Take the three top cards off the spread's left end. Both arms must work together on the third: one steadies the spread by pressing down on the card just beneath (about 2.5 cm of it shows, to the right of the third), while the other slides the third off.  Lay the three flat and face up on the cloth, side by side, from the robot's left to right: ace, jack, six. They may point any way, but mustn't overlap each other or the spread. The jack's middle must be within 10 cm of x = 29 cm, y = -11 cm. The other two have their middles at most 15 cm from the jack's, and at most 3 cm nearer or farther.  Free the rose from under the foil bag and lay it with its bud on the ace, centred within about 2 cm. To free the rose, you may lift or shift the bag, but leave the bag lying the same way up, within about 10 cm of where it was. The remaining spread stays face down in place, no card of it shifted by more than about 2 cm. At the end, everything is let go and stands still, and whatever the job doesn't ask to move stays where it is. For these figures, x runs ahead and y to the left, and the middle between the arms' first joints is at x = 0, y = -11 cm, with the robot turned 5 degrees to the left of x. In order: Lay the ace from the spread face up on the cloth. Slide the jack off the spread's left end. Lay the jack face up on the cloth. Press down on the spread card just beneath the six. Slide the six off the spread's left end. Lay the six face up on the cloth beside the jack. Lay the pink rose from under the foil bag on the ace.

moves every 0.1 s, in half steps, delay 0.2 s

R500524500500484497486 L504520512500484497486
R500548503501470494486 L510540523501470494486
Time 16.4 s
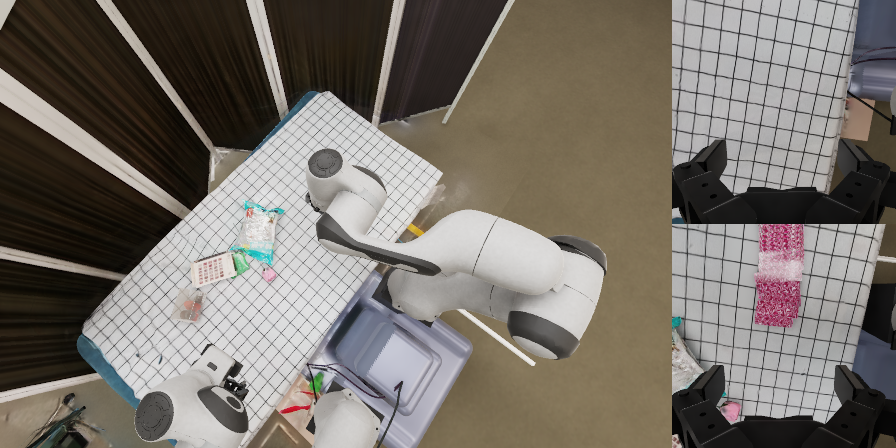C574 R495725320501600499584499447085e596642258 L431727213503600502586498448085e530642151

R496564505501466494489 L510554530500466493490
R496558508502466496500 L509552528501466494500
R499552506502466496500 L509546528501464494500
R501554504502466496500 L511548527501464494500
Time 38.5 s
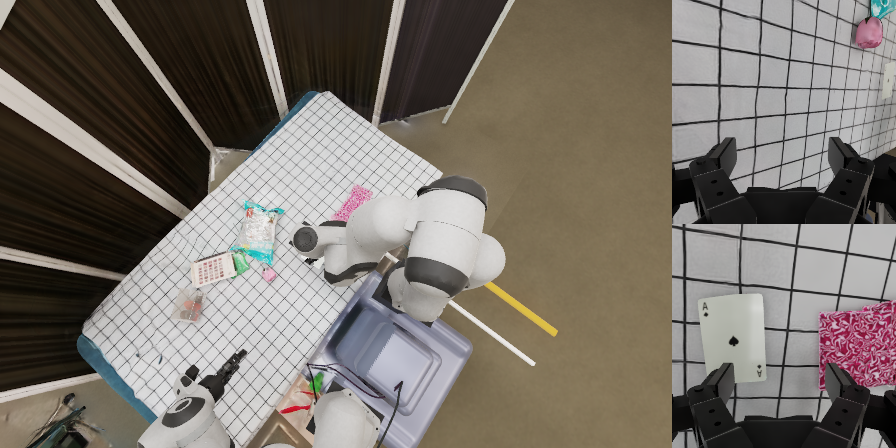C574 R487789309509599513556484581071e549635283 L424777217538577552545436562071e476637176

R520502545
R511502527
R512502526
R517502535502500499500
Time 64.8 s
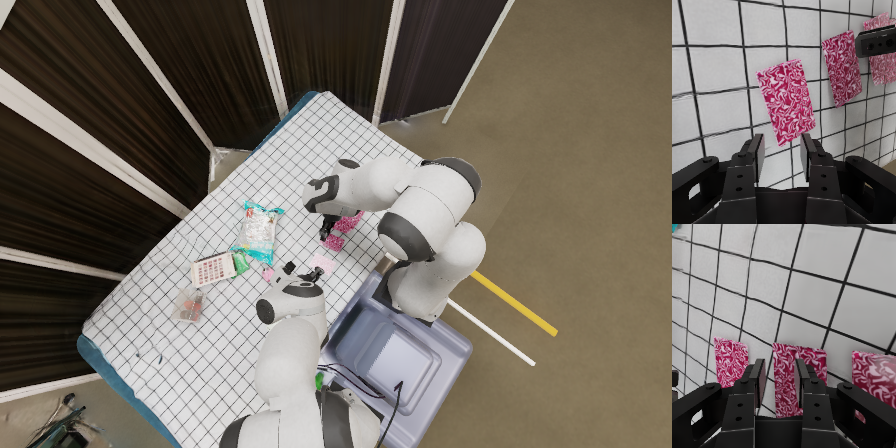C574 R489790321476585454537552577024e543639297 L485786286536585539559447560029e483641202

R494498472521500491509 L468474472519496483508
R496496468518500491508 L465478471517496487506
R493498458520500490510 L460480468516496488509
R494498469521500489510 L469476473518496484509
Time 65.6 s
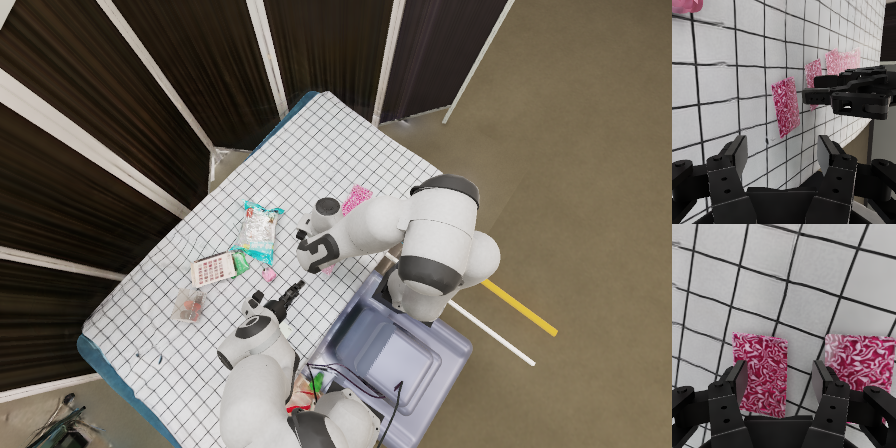C574 R486791305490598481541522589052e546636284 L469777273549562561540421547056e481638190

R497498477509500496500 L476490478511498494500
R500498490509500496510 L489492489508498494508
R498498491509500496510 L491490494506498495508
R497498482509500496508 L483488488510498493505
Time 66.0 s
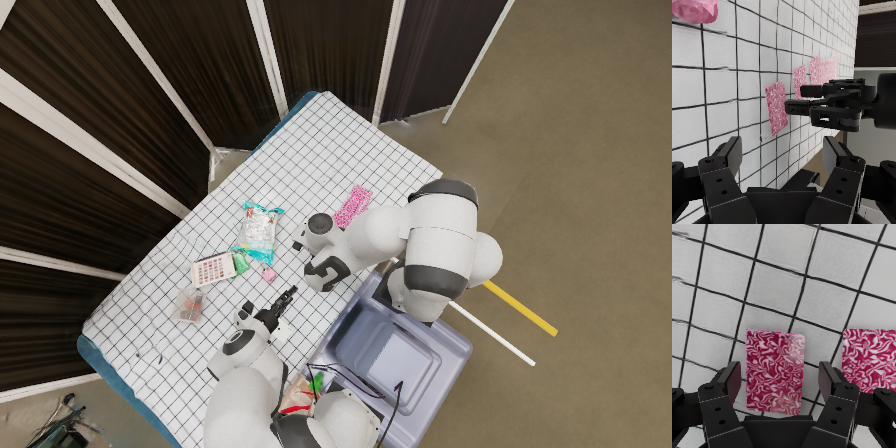C574 R485791301495599490541511590062e546636281 L464774269552552568533415541064e477638188

R499498486508500497500 L482492486508498494500
R500498493508500497500 L488494491506498495500
R500498493508502497500 L491494494505500496500
R501498492506502498500 L492492493506500495500
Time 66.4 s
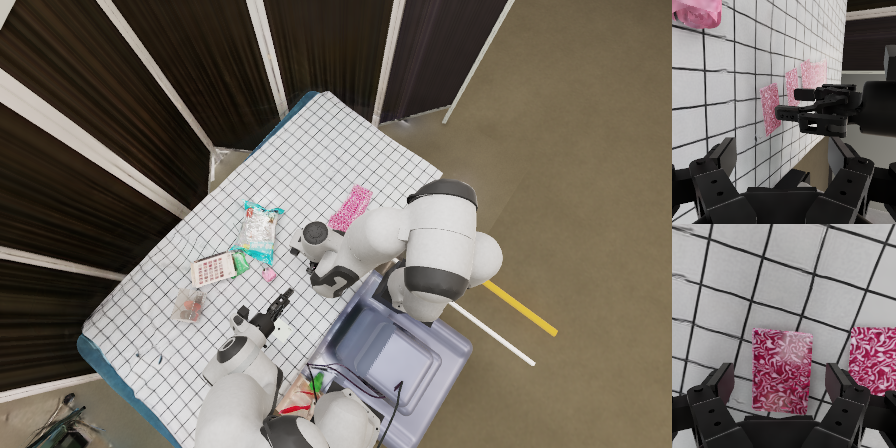C574 R484791298498600496541505591071e546636281 L462772267553547571528412537071e475639187

R501498492506500498500 L487492493506498495500
R501498494 L491496494
R502496499 L498498497
R501496502
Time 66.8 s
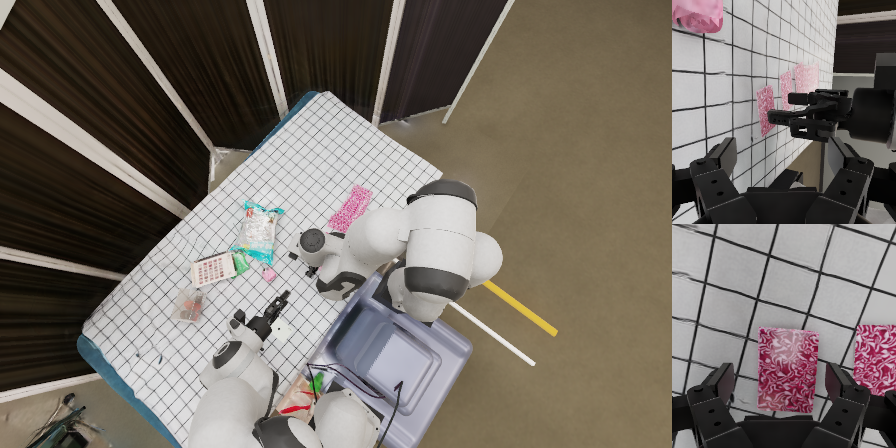C574 R484791296499600499541501591071e546636281 L460771266553543573525410535071e474639187

R501496502
hold
hold
hold
hold
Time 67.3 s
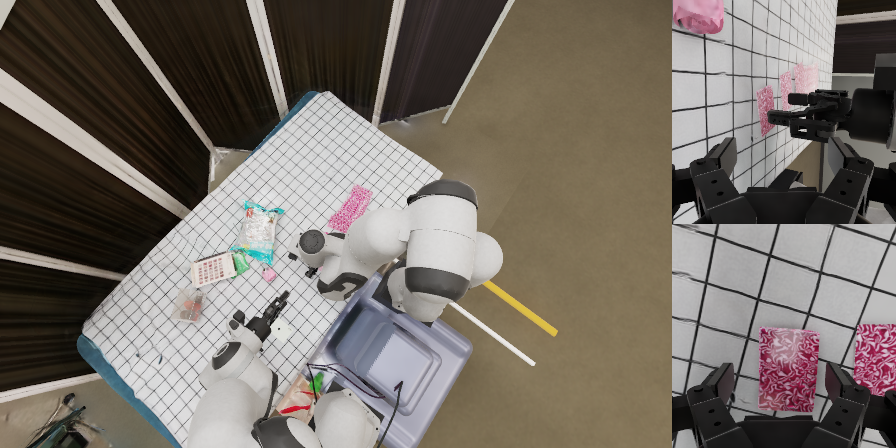C574 R484791296499600500542500591071e547636281 L460771265553543573525410535071e473639186

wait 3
R502512506502502499500
R500520510500504500500
R499522511
R496520508
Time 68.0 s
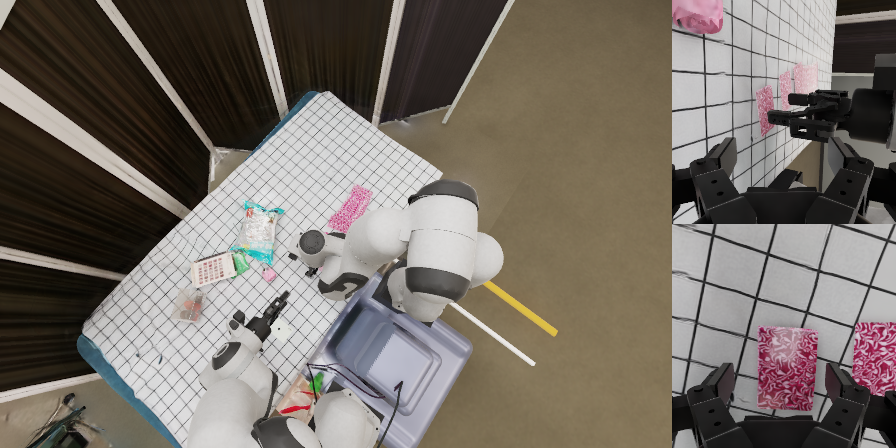C574 R484791297500600500542500591071e546636281 L460771265553543573525410534071e473639186

R498514504
R498516504
R496518505500502500500
R495512504
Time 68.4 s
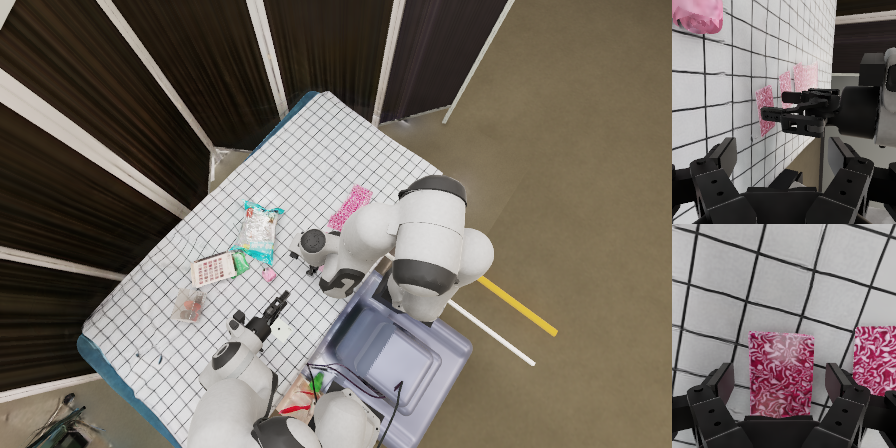C574 R484795298499600500543500590071e542637284 L460771265553543573525410534071e473639186

R496512501
R497510500
R499510498
R498506501
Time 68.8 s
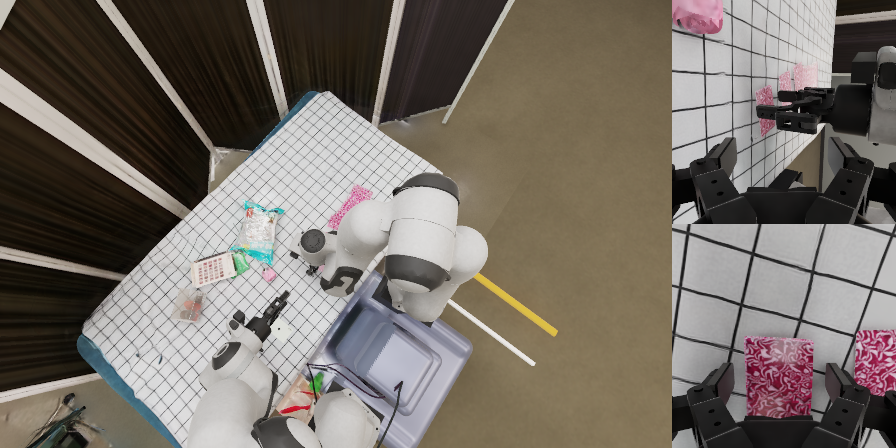C574 R484797299500600500544500590071e539638286 L460771265553543573525410534071e473639186

R496502501500500500471
R497502502500500500471
R498502501500500500475
R500502500500500500484
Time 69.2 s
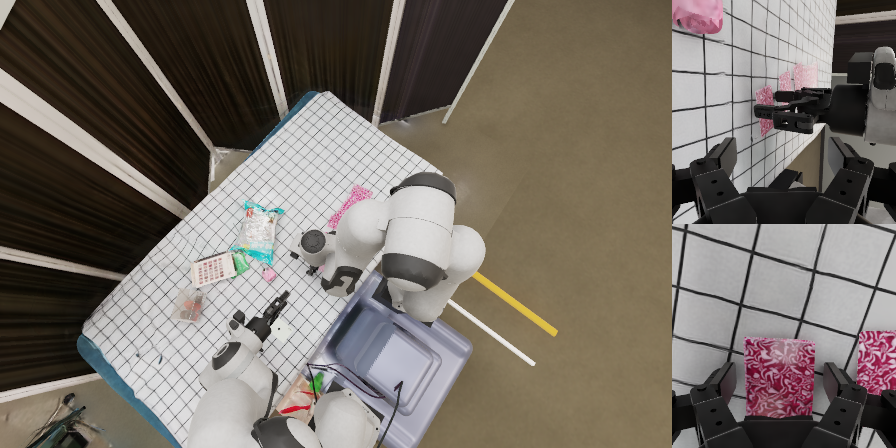C574 R484798298500600500544500590064e538639286 L460771265553543573525410534071e473639186

R500500497500500500491
R499500498500500500491
R501498502500500500491
hold
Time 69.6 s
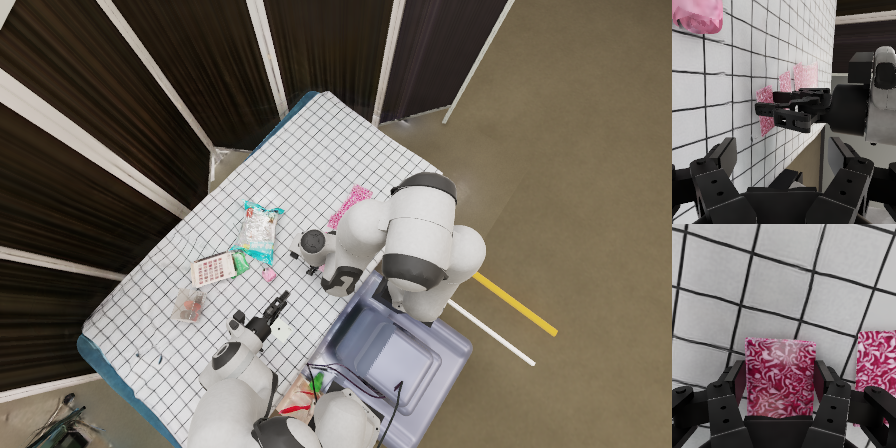C574 R484798299500600500544500590052e538639286 L460771265553543573525410534071e473639186

R500476500 L501498502503500498500
R499454498496500501490 L501496504506500495500
R494446492484502502490 L501496504508500494500
R490458487471504505490 L501498504508500494500
R483472485464504505490 L501498504509500496500
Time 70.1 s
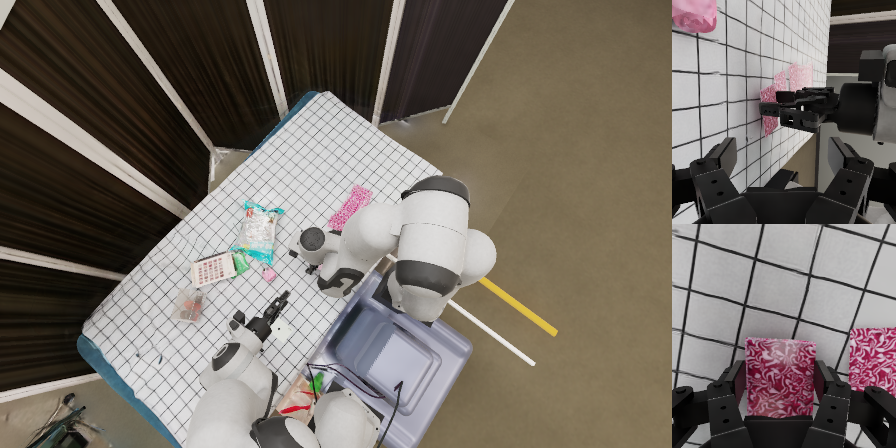C574 R484793299499600500544501590052e543637283 L460770266554541574524409533071e473639186

R480472487462504506490 L501498504509500496500
R482470486464504510490 L500498503508500494500
R482470486464506512490 L500496503508502494500
R482472483465506514490 L501496504508502494500
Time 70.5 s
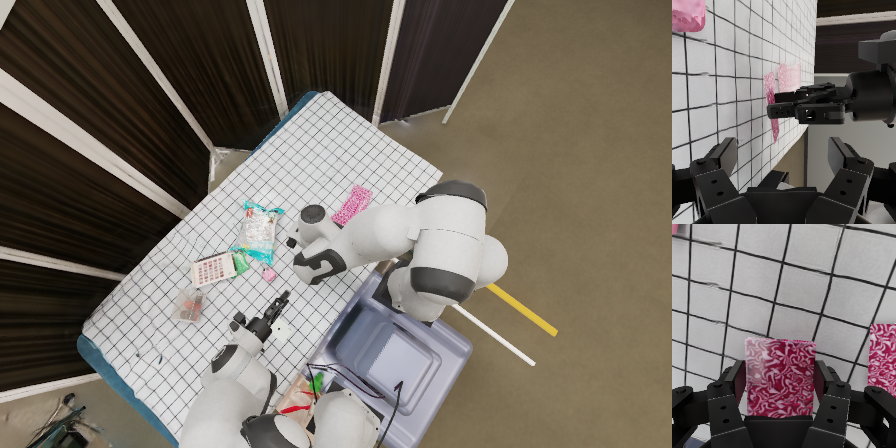C574 R481786296496597477547522586052e549635280 L461769266555534576521406527071e469641187

R479470486467506516490 L501498504508500494500
R479472486469508519490 L500498503508500494500
R479474486470508520490 L500498503508500494500
R480476487471508522490 L500498503508500494500
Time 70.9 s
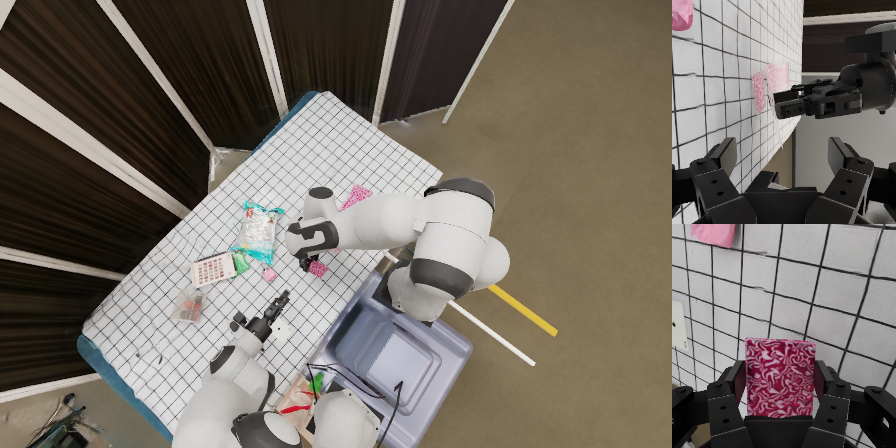C574 R477779292484586452547549573052e551635282 L461768267557527578516404521071e465643187

R479478489471508522490 L502498503506502495500
R479482489470508523490 L501496502508502494500
R477482487471508525490 L500496503508500494500
R479484489474508525490 L500498503508500494500
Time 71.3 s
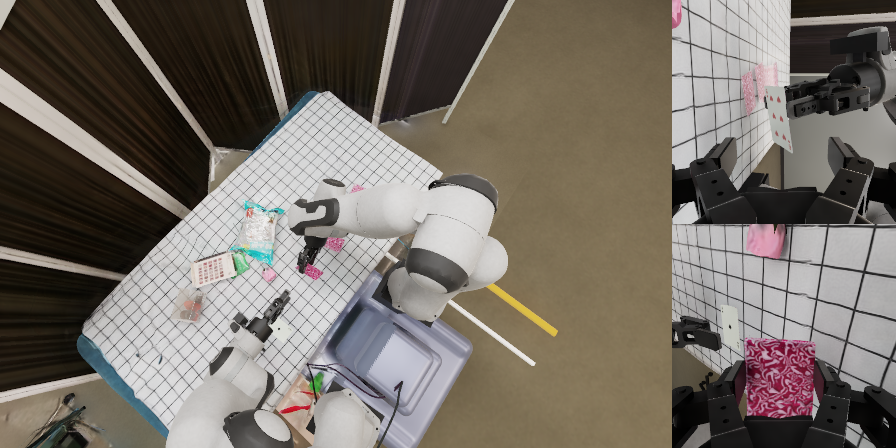C574 R474774289471573438543568560052e551635284 L461767268558521579513402517071e462644187

R479484489474506525490 L501500502506500495500
R479486489474506525490 L501498504508502494500
R477488493475506527490 L500498503508500494500
R478488491475506527490 L500498503508500494500
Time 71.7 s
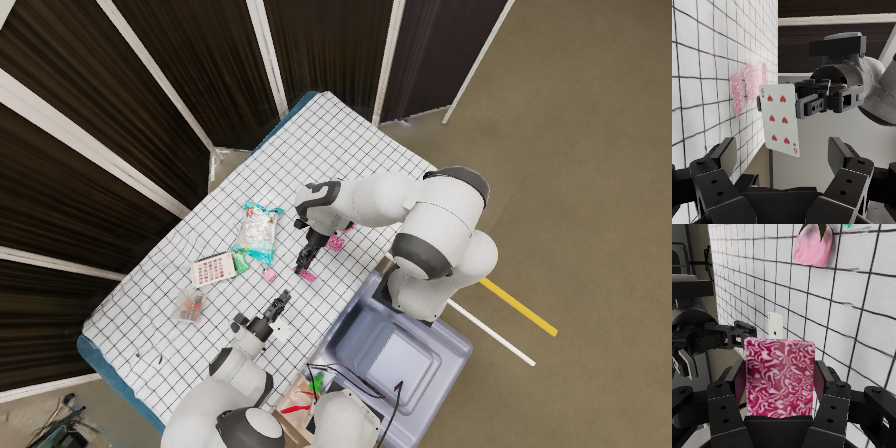C574 R470770286457553427533585542052e547637289 L462766268558515580509401512071e459646187

R479488489474506525490 L501498502506500495500
R486496495484504515490
R488498497486504511490 L501500502505500496500
R485492497485504514490 L500498503505500496500
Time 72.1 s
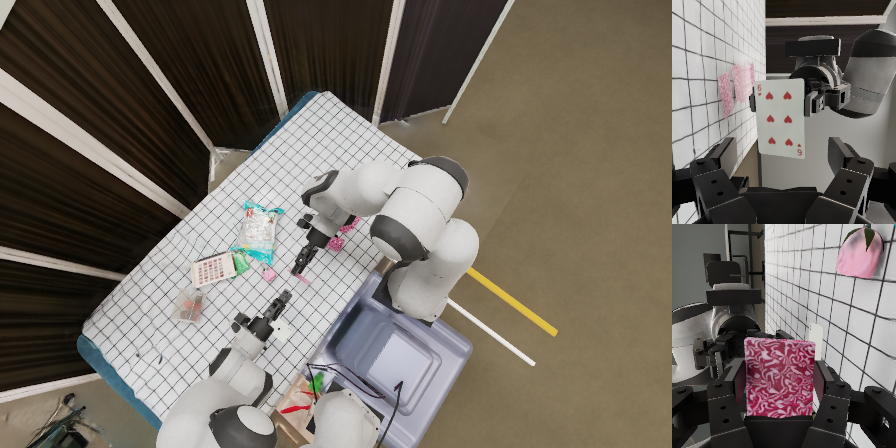C574 R466767284446529421517596523052e539641297 L462765269559508581505400506071e456648188

R484494495482504516490 L500500503505500496500
R488502497481504515490 L498502501505502496500
R485494494482504516490 L501498502506502495500
R485496494482504516490 L500500500505500496500
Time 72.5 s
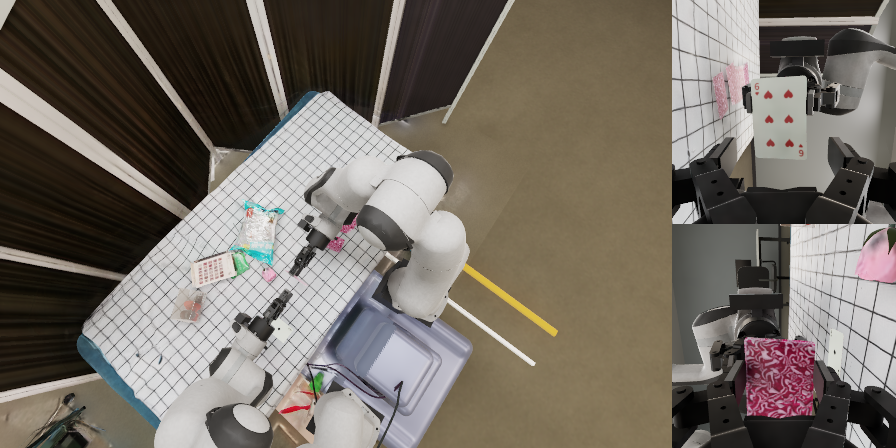C574 R464766282443515419509599512052e534645303 L463765269559505581503400504071e454649188

R490498497489502509490
R494502502
R495498504
hold
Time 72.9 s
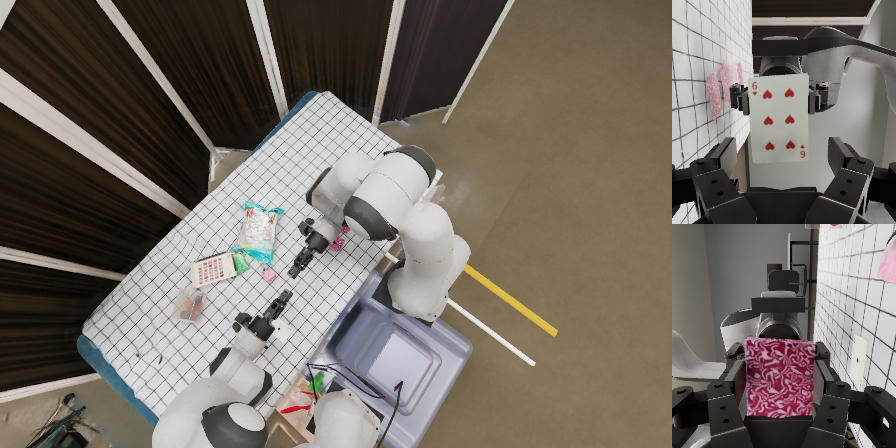C574 R462765281441500419500600499052e528651309 L463764270559501581501400501071e452651188

hold
hold
L509502511
L516502521
L514502522
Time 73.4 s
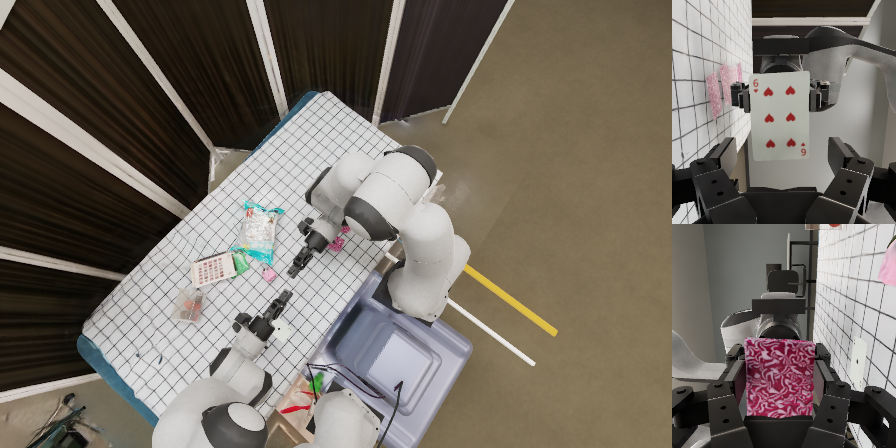C574 R462765281441500419500600500052e528650309 L463764270559501581501400500071e452651188

L509504516
L506504511
L510504513
L511502514
